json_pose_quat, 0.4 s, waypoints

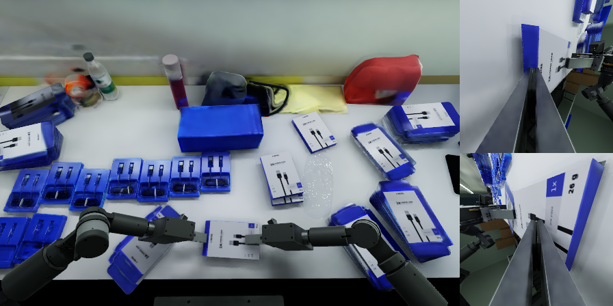R 373 -107 37, 5 84 -54, -4 -54 -84, 0. L 381 35 32, -4 -76 -65, -3 -65 76, 0. Camera 259 -46 800, 47 0 -89, -1 -100 0
{"right": {"position": [0.373, -0.107, 0.037], "rotation": [0.478, -0.878, 0.028, -0.015], "gripper": 0.000}, "left": {"position": [0.381, 0.035, 0.032], "rotation": [0.420, 0.907, -0.024, -0.012], "gripper": 0.000}}

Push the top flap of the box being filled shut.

{"right": {"position": [0.371, -0.106, 0.037], "rotation": [0.475, -0.879, 0.029, -0.011]}, "left": {"position": [0.381, 0.035, 0.029], "rotation": [0.415, 0.909, -0.025, -0.009]}}
